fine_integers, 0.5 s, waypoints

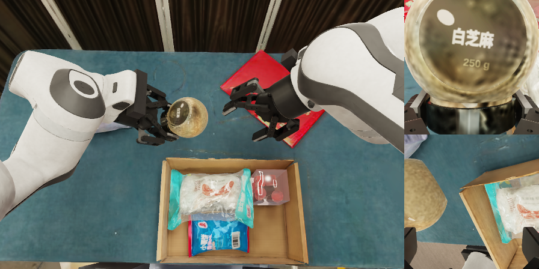R 393 -86 302, -13 61 -78, -39 -75 -53, 85. L 419 69 227, 5 -70 -71, -100 -7 0, 62. Camera 160 -12 849, 35 1 -94, 5 -100 0
39284,-8572,30217,-24529,4410,3334,8498,41900,6927,22720,18331,-17095,7575,6163

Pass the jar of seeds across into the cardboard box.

45392,-3255,33753,-22886,-2615,4395,8500,41900,6921,22732,18339,-17110,7559,3858
